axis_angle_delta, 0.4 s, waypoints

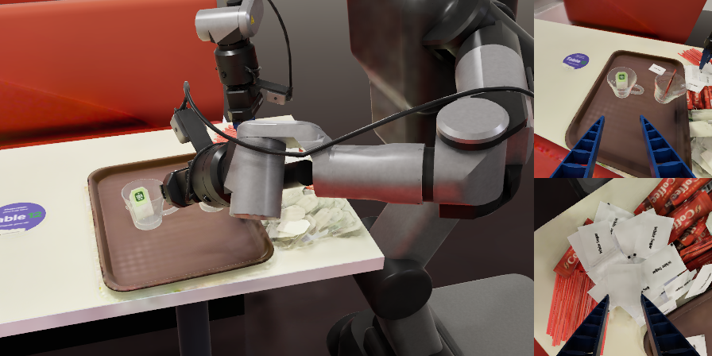R 259 -225 41, -15 9 -98, 49 87 0, 42. L 458 126 169, 30 -79 -53, -93 -36 1, 46. Camera 545 1001 739, -22 -82 -53, -97 26 0

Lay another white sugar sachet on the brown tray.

right position: 0.1 0.0 1.2; rotation: 0.19 -0.70 -0.69 0.1; gripper: 3.3
left rotation: -0.77 -0.55 0.32 0.1; gripper: 4.7
